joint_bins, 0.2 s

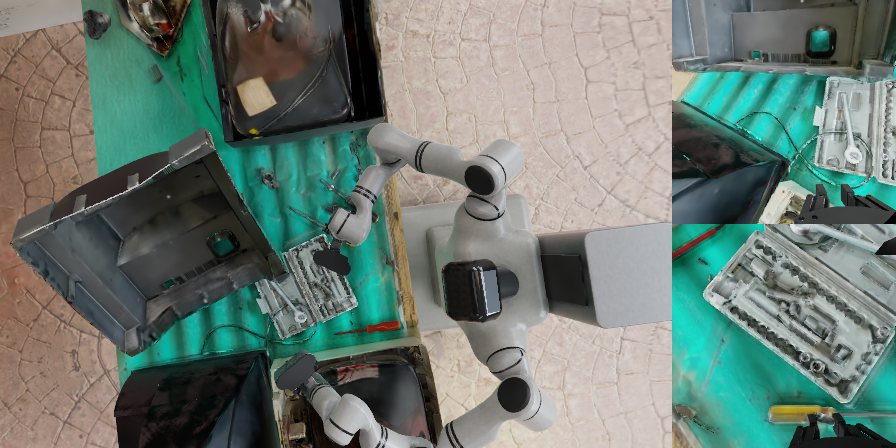R joints 41 102 -117 -90 -134 -94 174, 318 -155 63, 7 3 -100, 84 -54 4, 21. L joints -53 -85 100 83 120 89 -158, 467 158 220, 36 -22 -91, -84 -50 -21, 21. Camera 319 -102 1511, 0 -6 -100, -99 13 -1

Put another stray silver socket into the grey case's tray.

135 141 124 129 117 129 145 0 128 128 128 128 128 128 128 81
